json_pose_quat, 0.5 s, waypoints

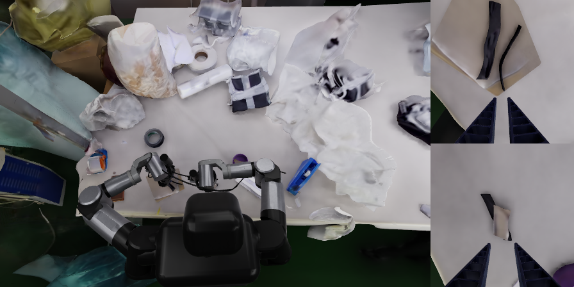R 272 -16 71, 0 0 -100, 98 -20 0, 35. L 308 212 106, 0 0 -100, 91 -42 0, 18. Camera 78 -37 1256, 35 -1 -94, -6 -100 -1
{"right": {"position": [0.272, -0.016, 0.071], "rotation": [0.000, -0.776, -0.631, 0.001], "gripper": 0.035}, "left": {"position": [0.308, 0.212, 0.106], "rotation": [0.000, -0.844, -0.537, 0.000], "gripper": 0.018}}

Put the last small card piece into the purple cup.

{"right": {"position": [0.268, -0.009, 0.070], "rotation": [-0.001, -0.777, -0.629, 0.001], "gripper": 0.036}, "left": {"position": [0.309, 0.211, 0.106], "rotation": [-0.001, -0.842, -0.539, 0.000], "gripper": 0.019}}
